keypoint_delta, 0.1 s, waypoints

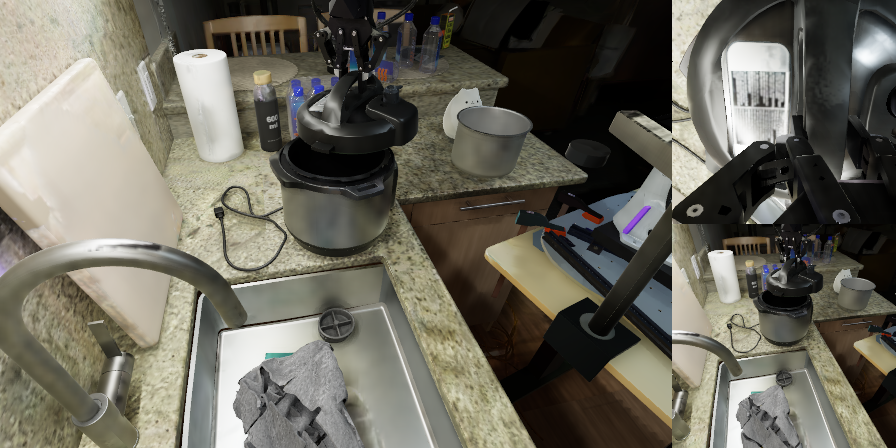R 31 233 682, 4 100 1, 88 -3 -48, 30. Camera 555, 0 64 77, 100 1 0

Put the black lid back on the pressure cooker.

R481490493517498481465501511
